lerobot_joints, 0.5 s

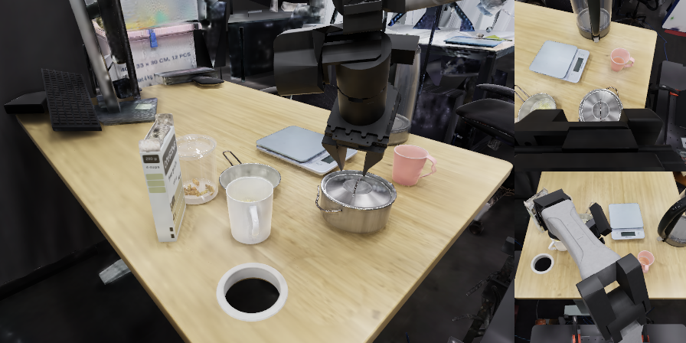R joints 32 118 108 -87 36 105, 353 144 113, 23 -56 -80, -94 -34 -3, 31. Camera 131 534 348, 65 -58 -49, -67 -74 -2
{"j1.pos": 32.1, "j2.pos": 118.0, "j3.pos": 107.8, "j4.pos": -87.4, "j5.pos": 36.2, "j6.pos": 105.3, "grip.pos": 42}

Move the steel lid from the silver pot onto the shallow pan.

{"j1.pos": 31.4, "j2.pos": 118.5, "j3.pos": 107.5, "j4.pos": -88.1, "j5.pos": 35.4, "j6.pos": 105.5, "grip.pos": 43}
